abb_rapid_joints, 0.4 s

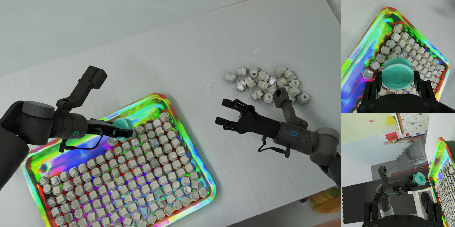R joints 13 44 -34 -73 131 54 21, 453 -157 184, 49 87 3, -21 15 -97, 71. L joints -68 50 86 -86 -94 50 -9, 465 103 148, 13 -57 -81, -57 -71 41, 56. Camera 108 33 1162, 35 -6 -94, -17 -99 0
T_ROB_R: MoveAbsJ [12.9,44.2,-33.8,-73.0,131.3,53.7,20.9], vmax, fine, tool0;
T_ROB_R: g_MoveTo 71.1;
T_ROB_L: MoveAbsJ [-68.0,49.6,85.7,-85.7,-93.9,49.6,-9.0], vmax, fine, tool0;
T_ROB_L: g_MoveTo 56.1;

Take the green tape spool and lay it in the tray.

T_ROB_R: MoveAbsJ [12.2,46.4,-34.5,-73.0,130.7,54.4,24.0], vmax, fine, tool0;
T_ROB_R: g_MoveTo 72.4;
T_ROB_L: MoveAbsJ [-70.0,49.3,85.1,-86.7,-113.2,59.0,19.3], vmax, fine, tool0;
T_ROB_L: g_MoveTo 15.3;
